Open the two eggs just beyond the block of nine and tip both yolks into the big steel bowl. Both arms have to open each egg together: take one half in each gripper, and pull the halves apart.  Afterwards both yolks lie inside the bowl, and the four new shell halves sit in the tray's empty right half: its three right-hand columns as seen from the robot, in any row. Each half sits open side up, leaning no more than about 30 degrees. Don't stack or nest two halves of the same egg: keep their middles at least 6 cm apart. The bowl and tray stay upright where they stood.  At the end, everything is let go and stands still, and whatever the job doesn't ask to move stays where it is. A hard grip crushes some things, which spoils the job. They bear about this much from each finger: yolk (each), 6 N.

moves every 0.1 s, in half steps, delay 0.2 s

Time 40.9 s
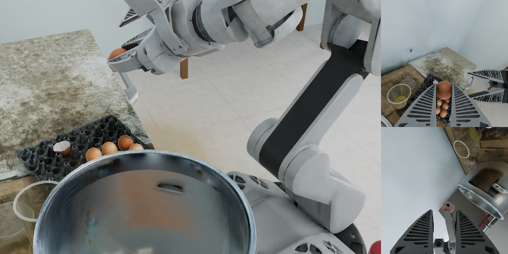C538 R473597448458510410572565474055e567638564 L469597435439543566555462575034e596532408 E500533

L499494504
L498494503
L499494502
L499494502
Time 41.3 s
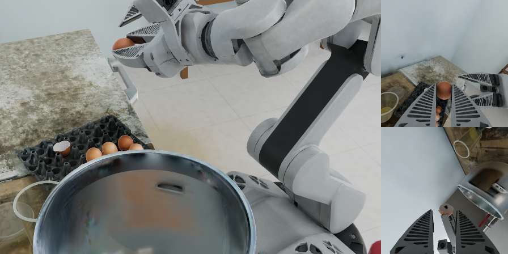C538 R473597448458510410572565474055e567638564 L469596436438539568556461573034e598536407 E500533

L498494503
L499494502
hold
hold
hold
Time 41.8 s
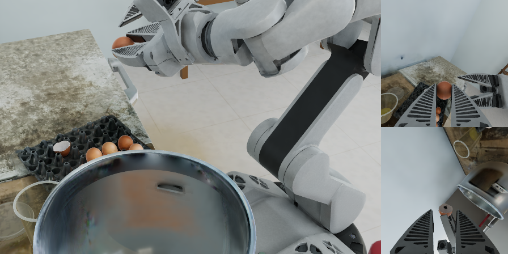C538 R473597448458510410572565474055e567638562 L469596436438539568556461573034e598536407 E500533

R489504476498502499500e495498482
R470512430496502495500e478494450
R466512417494502494500e475492440
R482500455e484494466
R497496486
hold
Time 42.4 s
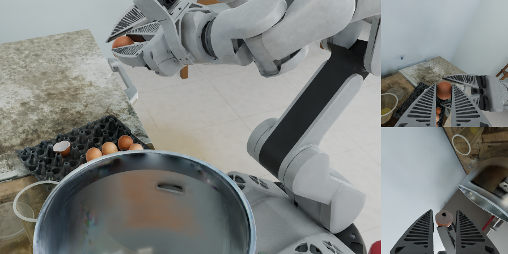C538 R468600436457510410573562472055e564637557 L469596436438539568556461573034e598536407 E500533

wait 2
R501498498500500500495
R500500500500500500495
R500502500500500500495
R500502500500500500495
